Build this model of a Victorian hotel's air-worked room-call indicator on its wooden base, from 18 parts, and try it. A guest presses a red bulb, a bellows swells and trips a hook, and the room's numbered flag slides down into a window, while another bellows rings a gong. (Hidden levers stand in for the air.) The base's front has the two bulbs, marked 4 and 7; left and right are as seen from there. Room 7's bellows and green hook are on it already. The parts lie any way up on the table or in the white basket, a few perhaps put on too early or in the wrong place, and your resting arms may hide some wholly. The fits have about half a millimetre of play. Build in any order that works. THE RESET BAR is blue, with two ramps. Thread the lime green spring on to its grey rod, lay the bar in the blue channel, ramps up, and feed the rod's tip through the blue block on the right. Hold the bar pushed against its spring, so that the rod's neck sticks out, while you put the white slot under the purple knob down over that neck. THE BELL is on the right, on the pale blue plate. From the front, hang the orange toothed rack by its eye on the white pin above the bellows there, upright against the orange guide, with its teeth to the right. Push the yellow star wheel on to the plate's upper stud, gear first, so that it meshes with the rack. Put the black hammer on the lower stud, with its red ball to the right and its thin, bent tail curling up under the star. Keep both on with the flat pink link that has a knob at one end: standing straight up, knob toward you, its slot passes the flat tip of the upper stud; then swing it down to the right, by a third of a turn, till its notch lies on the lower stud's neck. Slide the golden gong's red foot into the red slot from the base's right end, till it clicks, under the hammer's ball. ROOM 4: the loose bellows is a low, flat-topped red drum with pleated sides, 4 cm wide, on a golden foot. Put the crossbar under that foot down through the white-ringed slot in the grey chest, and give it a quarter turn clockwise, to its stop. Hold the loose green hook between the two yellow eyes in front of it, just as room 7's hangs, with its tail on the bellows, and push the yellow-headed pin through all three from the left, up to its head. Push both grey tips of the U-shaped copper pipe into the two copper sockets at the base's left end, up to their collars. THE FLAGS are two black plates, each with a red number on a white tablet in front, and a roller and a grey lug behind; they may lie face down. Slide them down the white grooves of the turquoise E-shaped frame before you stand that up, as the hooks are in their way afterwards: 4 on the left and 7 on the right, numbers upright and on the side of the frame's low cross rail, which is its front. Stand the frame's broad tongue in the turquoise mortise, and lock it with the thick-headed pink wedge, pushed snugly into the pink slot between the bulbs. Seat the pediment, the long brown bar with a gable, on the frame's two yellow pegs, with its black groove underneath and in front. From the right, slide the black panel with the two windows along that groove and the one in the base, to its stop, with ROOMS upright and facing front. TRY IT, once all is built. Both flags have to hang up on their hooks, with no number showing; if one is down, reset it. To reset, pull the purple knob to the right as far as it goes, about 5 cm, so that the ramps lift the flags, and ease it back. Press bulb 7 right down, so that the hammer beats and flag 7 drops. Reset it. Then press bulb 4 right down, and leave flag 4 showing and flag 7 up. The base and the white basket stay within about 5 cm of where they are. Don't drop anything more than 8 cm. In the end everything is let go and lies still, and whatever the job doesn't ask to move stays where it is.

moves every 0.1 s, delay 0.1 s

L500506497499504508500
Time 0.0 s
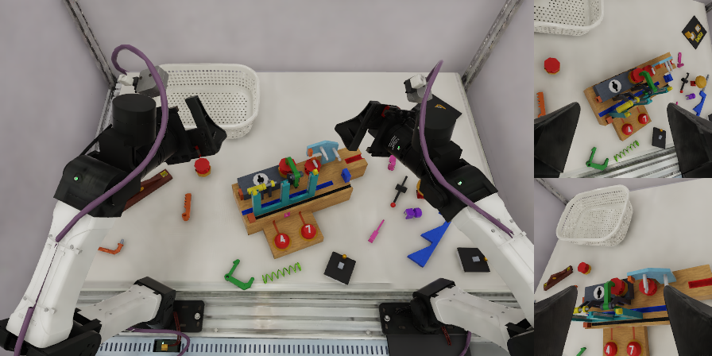C559 R543661380457527586584546527091 L467649366534546582589456488090

L500512494498507516500
L503518492497514526500
L506519491498519533500
L508517492500524538500
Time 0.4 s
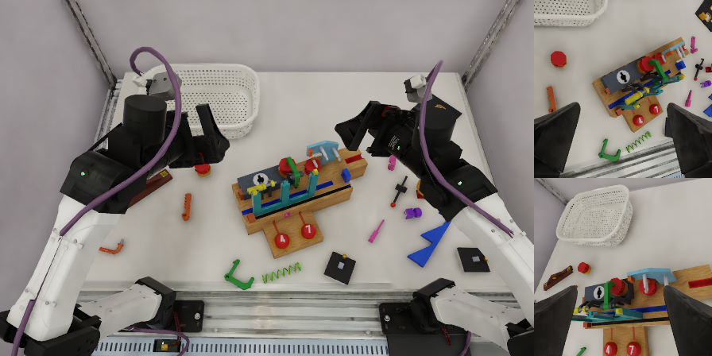C559 R543661380457527586584546527091 L470655364534556576593471479090

L509516493501527540500
L510517495502529542493
L511518497502531542493
L512519497503533542488
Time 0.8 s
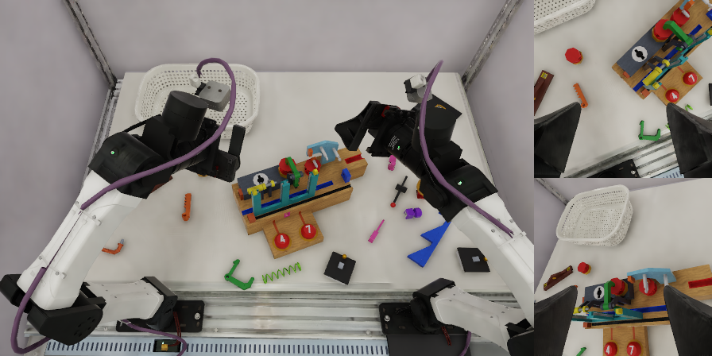C559 R543661380457527586584546527091 L476663362532569565588505452084

L513519498503534541493
L515518499504535540489
L517517500504536539493
L520518500504537538489
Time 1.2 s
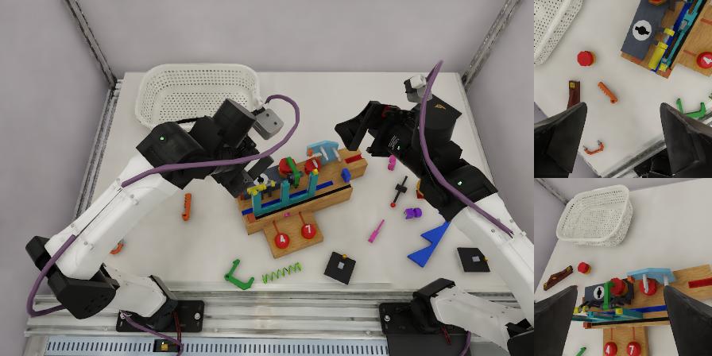C559 R543661380457527586584546527091 L483671360524581554558533425071

L522518499503537537493
L524519498503538536489
L526520497503539535493
L527522495503539535489
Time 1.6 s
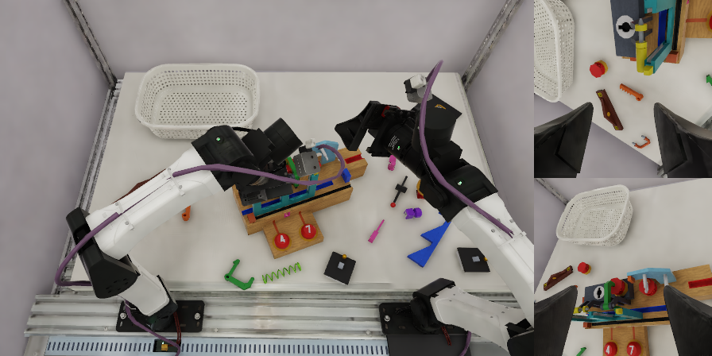C559 R543661380457527586584546527091 L492681358514588546513545411059

L528523493503540535493
L529525492503540535493
L530527491503541534500
L529530490502541534500
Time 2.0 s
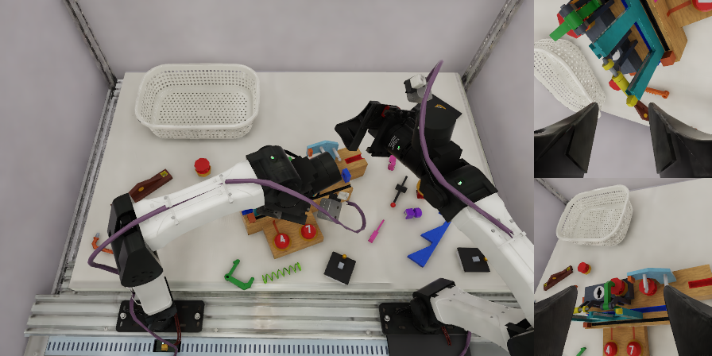C559 R543661380457527586584546527091 L503691354503590543464541416051

L528533488502542534500
L527538489502542535500
L525543490502543535500
L517543501502538532500
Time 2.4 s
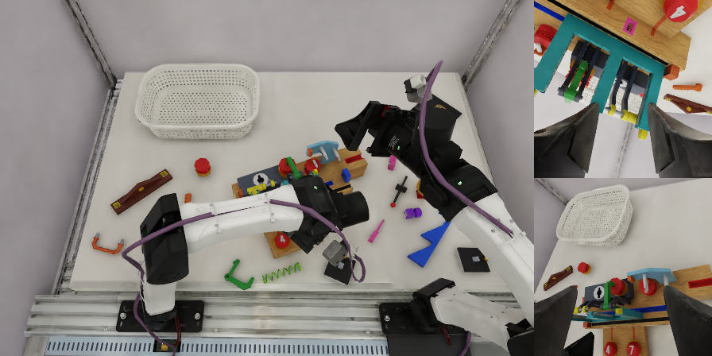C559 R543661380457527586584546527091 L513703349493590543424523440050

L509541511501534529500
L496527521501522521500
L487514526502513514500
L486504523502507509500
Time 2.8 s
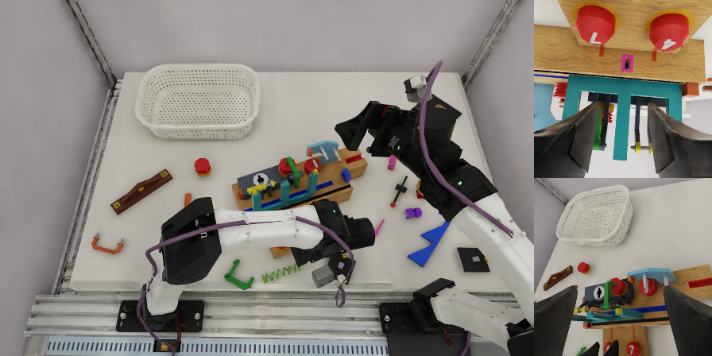C559 R543661380457527586584546527091 L514715352485588545408505461050

L490499515502504506500
L496494507502504504500
L497493502502504503500
L497494501502503503500
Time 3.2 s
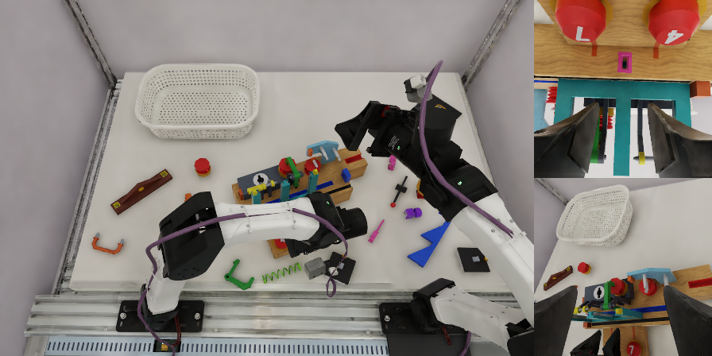C559 R543661380457527586584546527091 L513716356484588545408502462050

L496494501502503503500
L496494500502502503500
L496495500
L497495499
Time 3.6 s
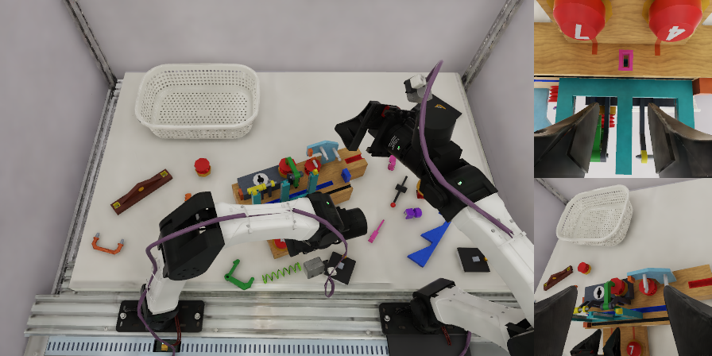C559 R543661380457527586584546527091 L512716356483586547407502464050

L497496498
L497497498
L498497499
L498498499
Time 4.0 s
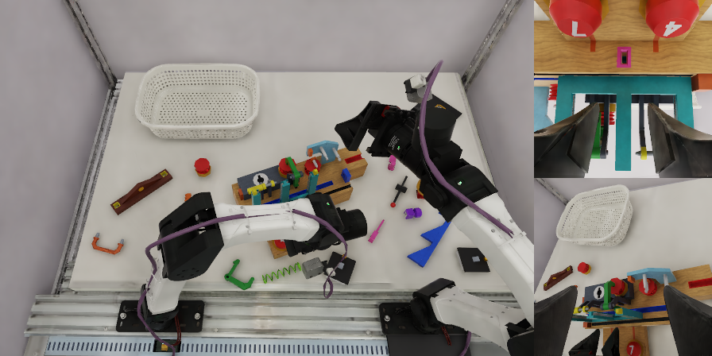C559 R543661380457527586584546527091 L512715356482586548407501465050

hold
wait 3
L499501508500501500500
L498501515
L496501520
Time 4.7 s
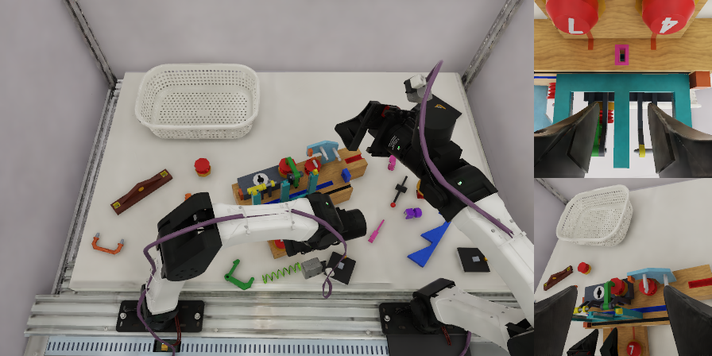C559 R543661380457527586584546527091 L511715356482586548406499466050

L496500523
L497499520
L499499515
L502499510501501497500
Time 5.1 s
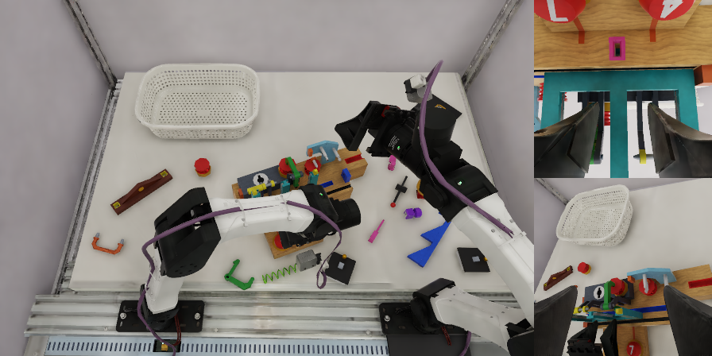C559 R543661380457527586584546527091 L509715361481586547406498465050

L503500507
L504500506
L504500506
L503500506
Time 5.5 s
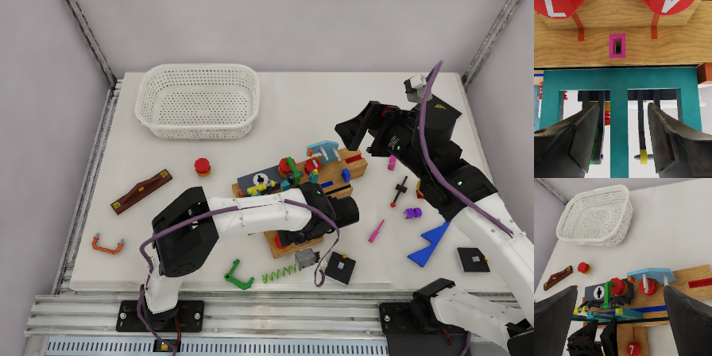C559 R543661380457527586584546527091 L509715361481586547406498466050

L503500506
L502500505
L502500503
hold
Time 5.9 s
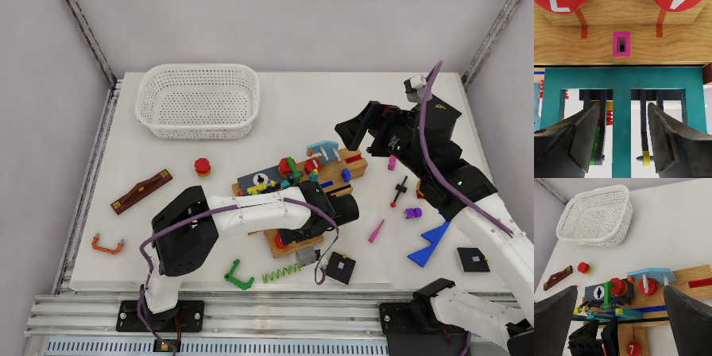C559 R543661380457527586584546527091 L509715363483586548406500466050

L501500500500500500460
L500500499500500500460
L500500499500500500468
L500500499499500500490
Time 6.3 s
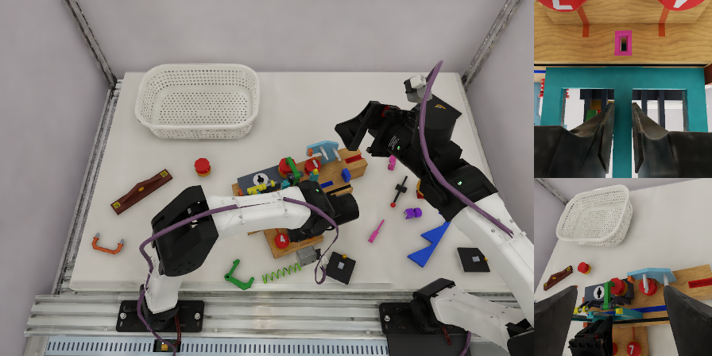C559 R543661380457527586584546527091 L509715363483586548406501466018

L500500499499500500490
L500500499499500500490
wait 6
L501497499
L501494499500500500490
L501491498
L501491498
L501489498
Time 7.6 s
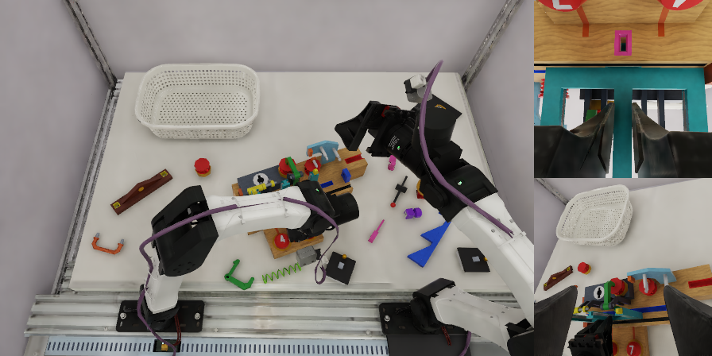C559 R543661380457527586584546527091 L509714363483586548406500466018

L500487499
L500485499
L500484499
L500484499
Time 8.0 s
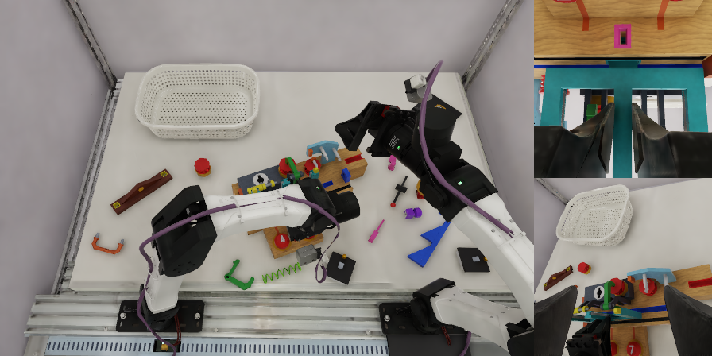C559 R543661380457527586584546527091 L509712363483586547406500466018

L500484499
L500483498
L501483497
L501484496
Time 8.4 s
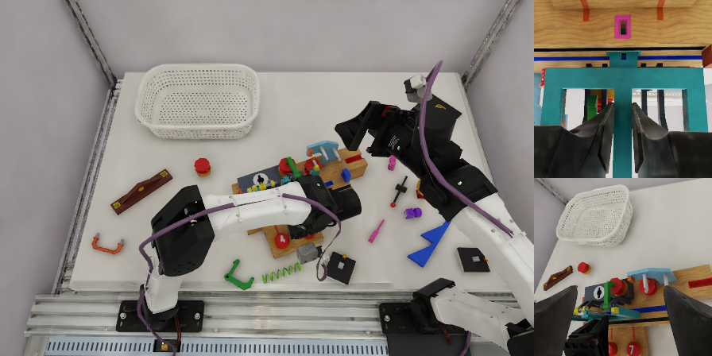C559 R543661380457527586584546527091 L509710363482586547406499466018

L502487494
L504491491
L505492490
L506493489502500498490
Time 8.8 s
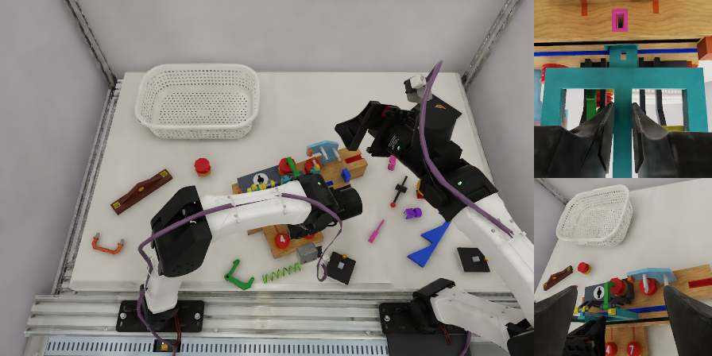C559 R543661380457527586584546527091 L509708361482587547406498466018

L506493490502499498490
L506493490502499498490
L505493493502499498490
L504494495502499498490
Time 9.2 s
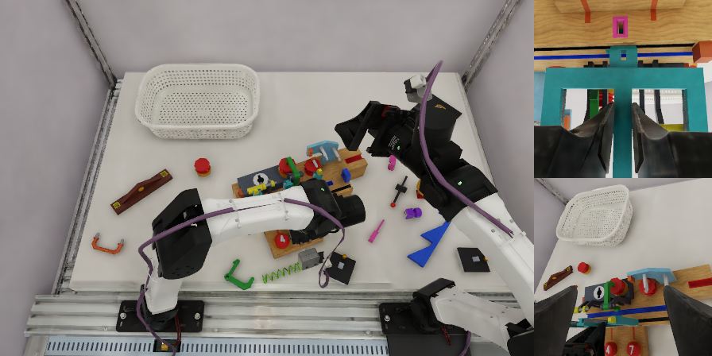C559 R543661380457527586584546527091 L511708358482586547406498467018

L503494498502498498490
L502494499502498498490
L502495499502499498490
L503495499502499498490
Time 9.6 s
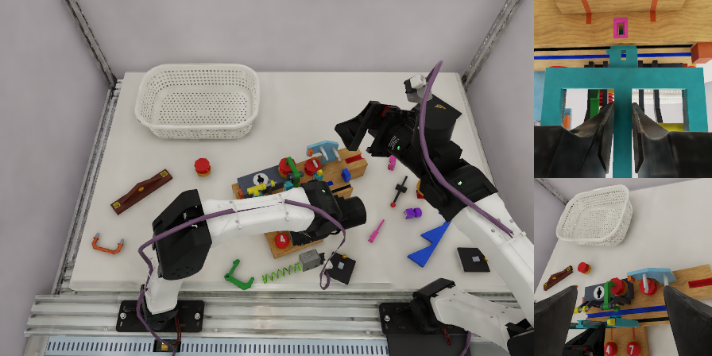C559 R543661380457527586584546527091 L511708358482586547406499466018

L503495499
L503495499
L501496500
L499498501
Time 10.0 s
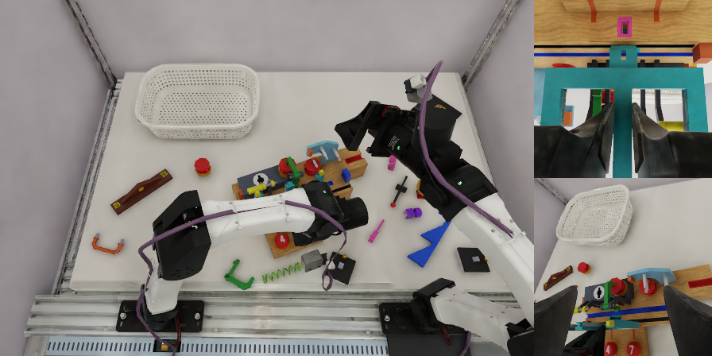C559 R543661380457527586584546527091 L512707357484587547406501466018

L498499502
L499499502
L499499502
L499499502
hold
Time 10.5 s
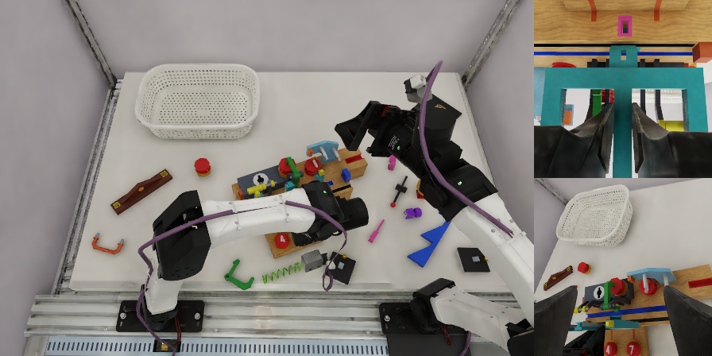C559 R543661380457527586584546527091 L511706357484586548406501466018

hold
hold
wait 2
R507510492498497492500
R514521484496493484500
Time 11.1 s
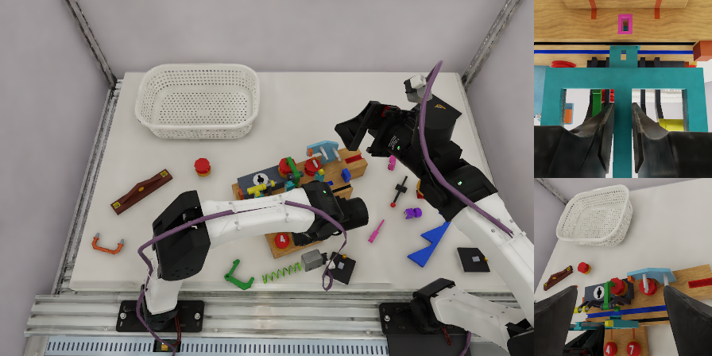C559 R543662380457527586585546527091 L511706358484586548406501466018

R525531470495487475500
R535536460495483470500
R544538450495479468500 L500498498498501501490
R546541444495475468500 L501496497497503502490
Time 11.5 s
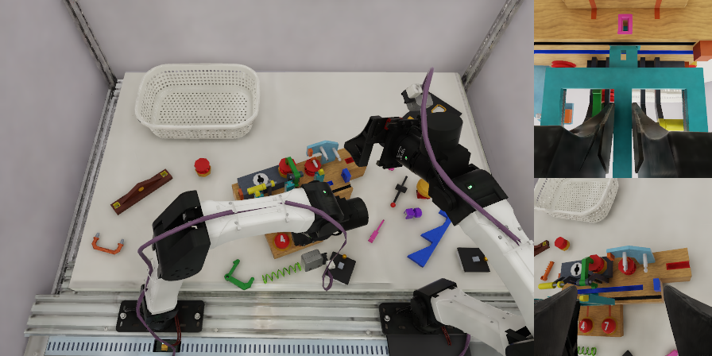C559 R552669372457541580590527534091 L511706358484586548406501466018

R543540445494476473500 L508484498494504499490
R537539448494476478500 L515472499492505496490
R528531458495481486500 L526455505491500483490
R521524467496486491500 L530448509490495475490
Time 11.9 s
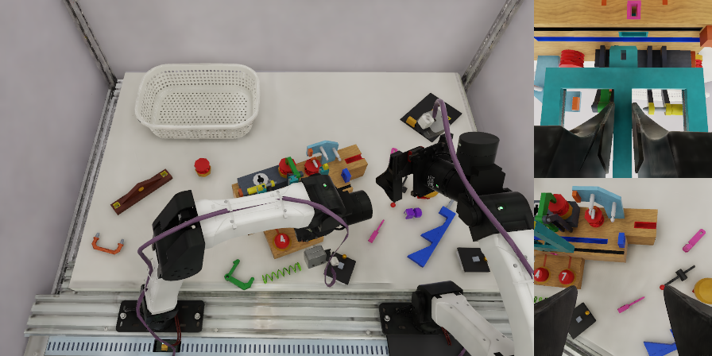C559 R568679360458554573589508546091 L516696358492588547405508468018

R508516477497489495500 L528451518490488467490
R499509484498491498500 L526457523491483463490
R494505489499492499500 L525472527489480461490
R495504492499495500500 L528479529489478460490
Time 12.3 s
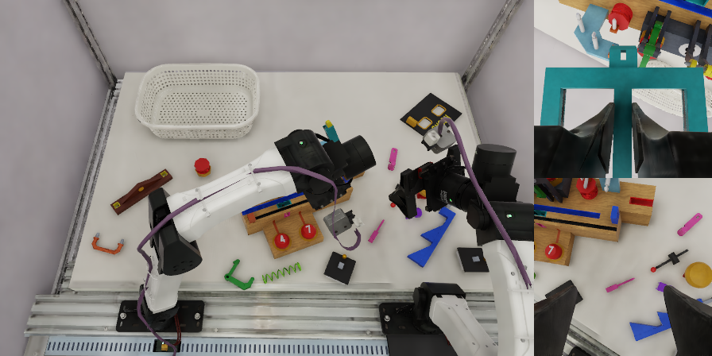C559 R571682356456557569586504551091 L520674366518587546420540455018

R496503493499496501500 L535482534489478456490
R496503494499497501500 L541480538490477453490
R497502495499497501500 L545480543489478450490
R498502497 L548478548490479448490
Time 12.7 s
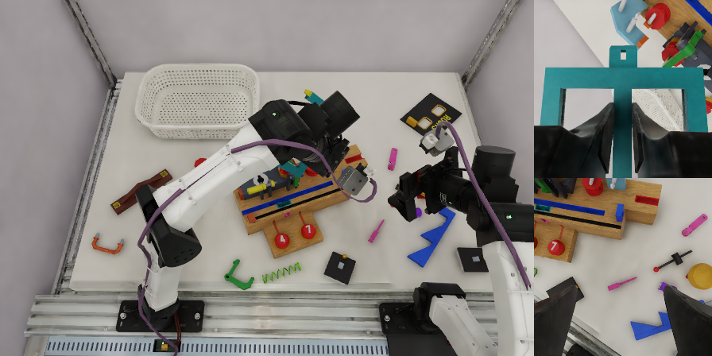C559 R570682354454557568584505553091 L523666377538579547454561435018

L551479554489481446490
L553480559489482445490
L554486566488484444490
L553490571487485444490
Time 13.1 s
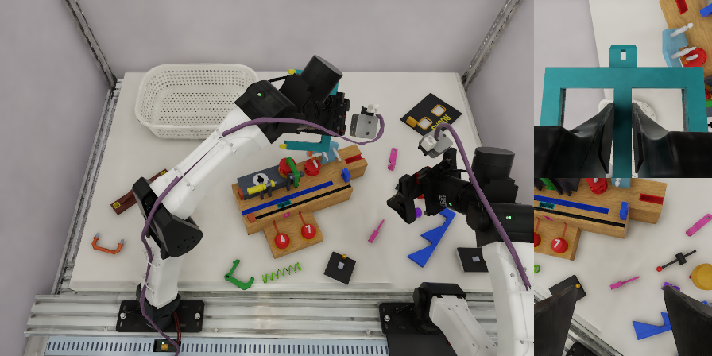C559 R570683354453558567584506554091 L529662392557563553500564423018

L547507575486487448490
L541524576485488453490
L534545571484490461490
L528557565484491467490
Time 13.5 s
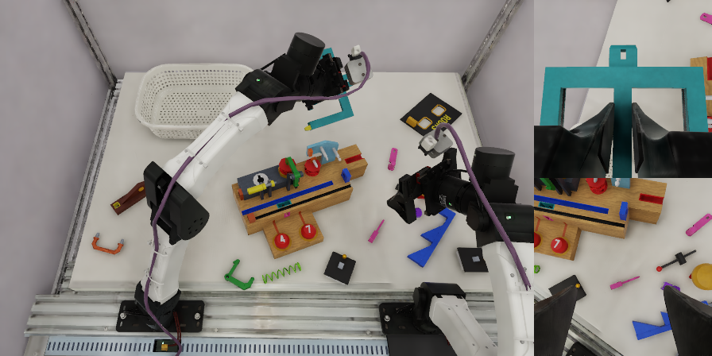C559 R570683354453558567584505554091 L534668415567546559539545420018

L521565556485492472490
L516567550486492475490
L510568544487491479490
L506569541488491482490
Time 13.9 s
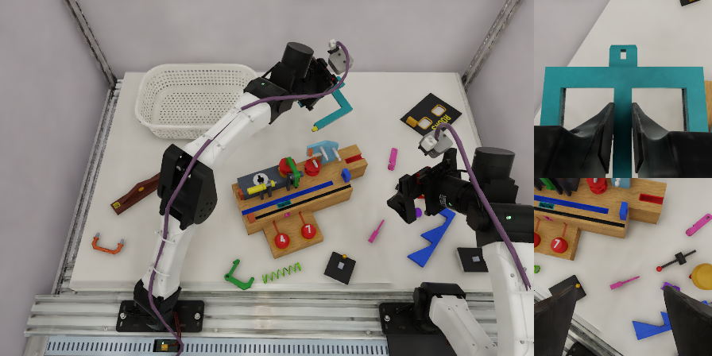C559 R570683354453558567584505554091 L533690429565546560557522421018

L501574534489491485490
L498578529489491487490
L498576522491493489490
L499571518494494491490
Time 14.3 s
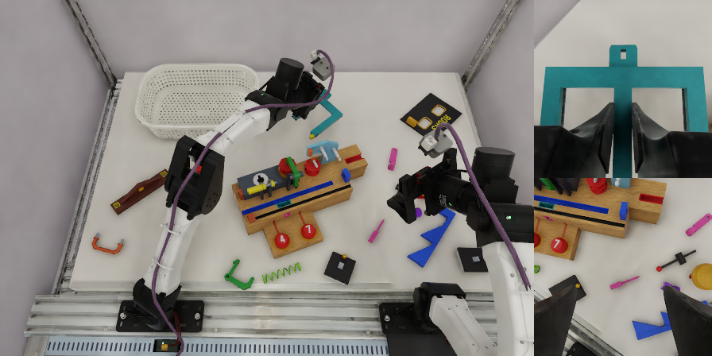C559 R570683354453558567584505554091 L529713437560552561568508427018

L501559511496496493490
L503548506498498494490
L507530506501500494490
L508517507503501494490
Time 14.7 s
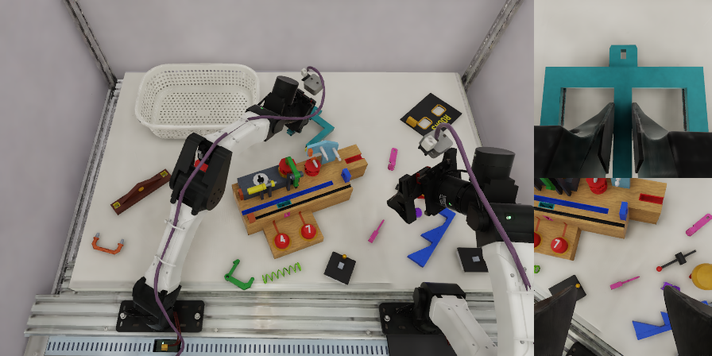C559 R570683354453558567584505554091 L526728437557556560572502431018

L509509508504502494490
L508509507503502494490
L508511505502502495490
L507512505502502495490
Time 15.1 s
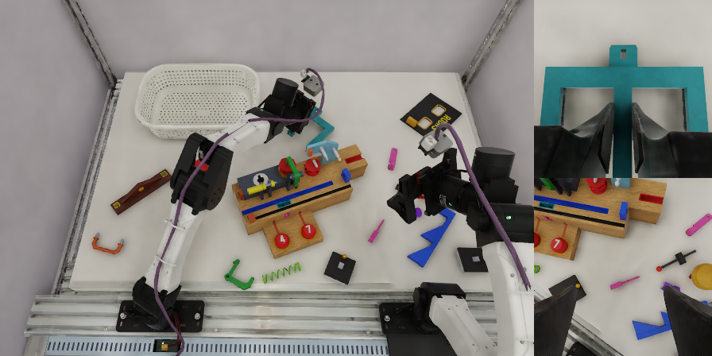C559 R570683354453558567584505554091 L527728438557554562572502431018

L506511504502502496490
L506508503501502497490
L506500502502502497490
L505492503503501497490
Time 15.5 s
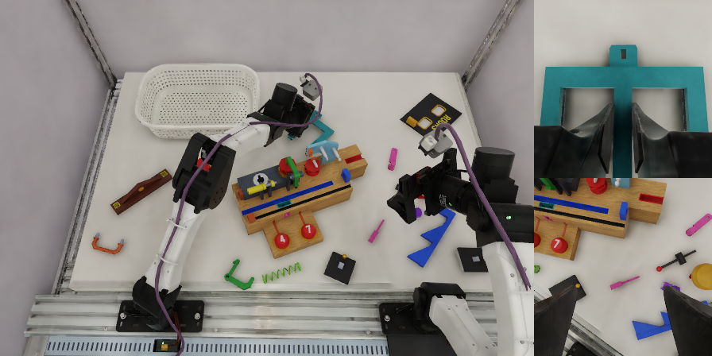C559 R570683354453558567584505554091 L527734438559554560572500430018

L504489503503501498490
L502491502
L501494500
L500495500
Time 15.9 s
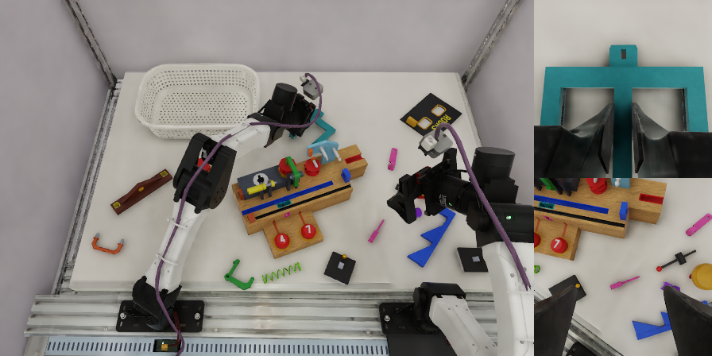C559 R570683354453557567584505554091 L528732439560552561571500430018

L500495500
L500495500
L500495500
L500495500
L500495500
L499495500
L499495501
L499495501
L500494501
L501494501
L501493502
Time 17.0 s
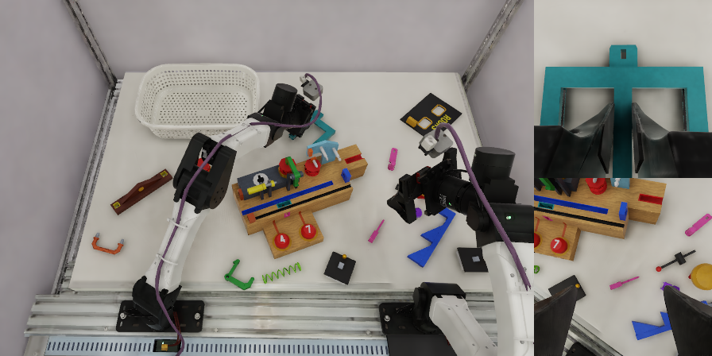C559 R570683354453557567584505554091 L528733439560552561571500430018

L500493502
L500494502
L500496501
L500498501
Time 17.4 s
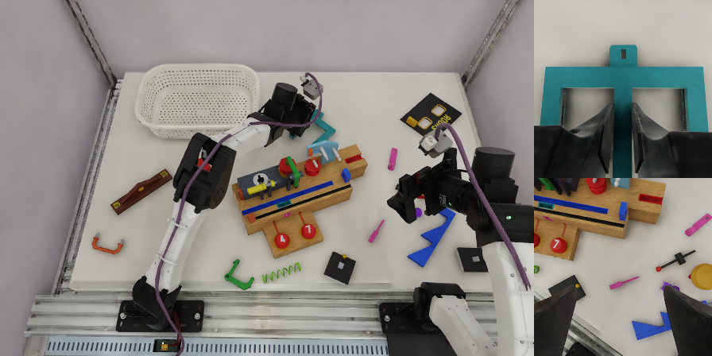C559 R570683354453557567584505554091 L528732439560552561571500430018

L500501502502500499490
L500504503
L500507503
L501507502
L500508501
L500509500
L500510500
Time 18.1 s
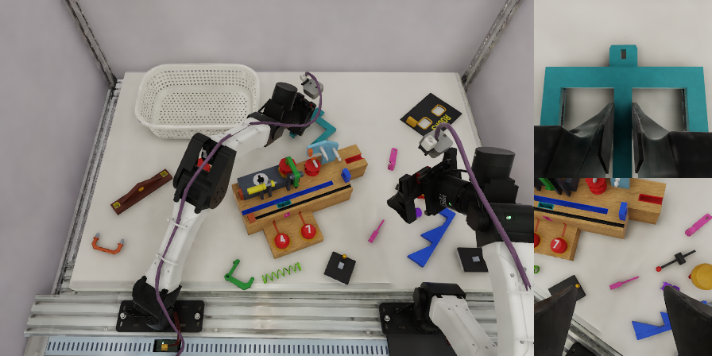C559 R570683354453557567584505554091 L529732440560551562571501430018

L499510500
L499510500
L499511499
L499512498
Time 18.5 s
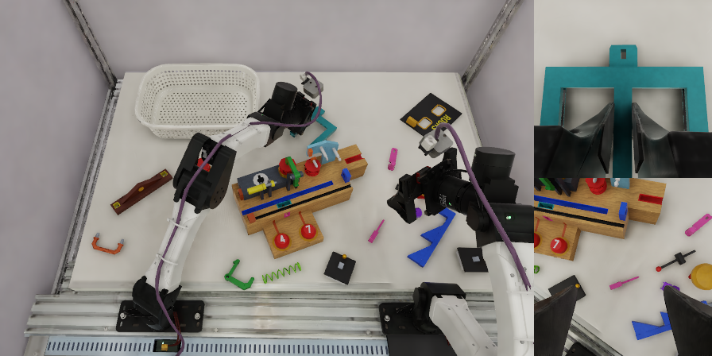C559 R570683354453557567584505554091 L529731440561549562571501430018

L498513498
L498512498
L499510499
L499509498
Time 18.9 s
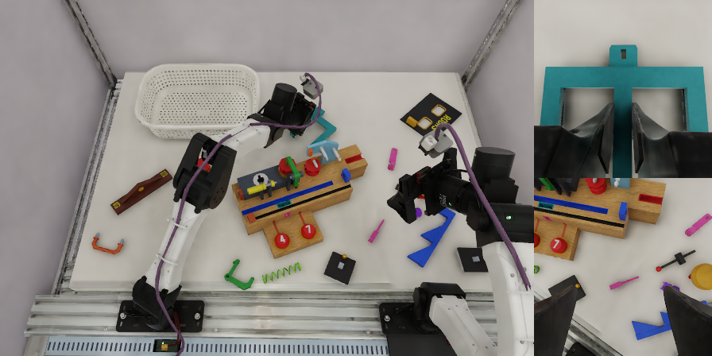C559 R570683354453557567584505554091 L529732440561549562571501430018

L499509498
L500509498
L500507499
L500506500
L500505500
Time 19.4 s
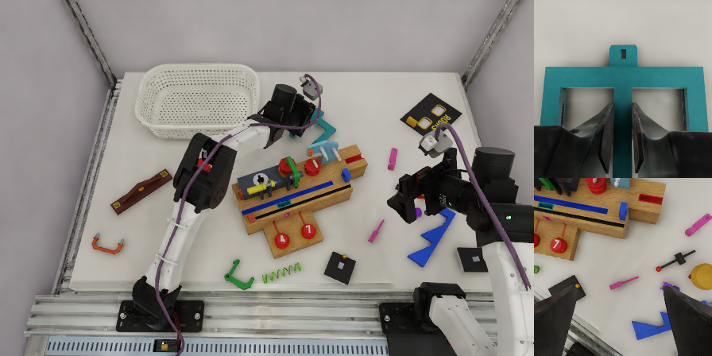C559 R570683354453557567584505554091 L529733440561550562571501430018

L500502500
hold
L501497500
L501497500
